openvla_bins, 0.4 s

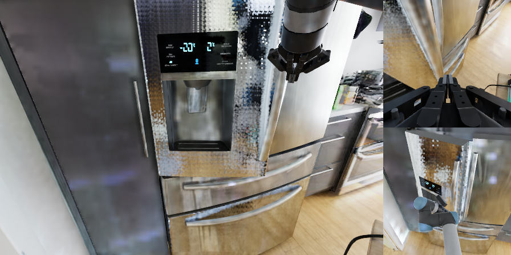R 258 -133 473, 31 43 85, 88 21 -43, 1. Camera 507, -4 -90 -43

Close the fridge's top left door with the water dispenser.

114 119 129 141 121 117 0
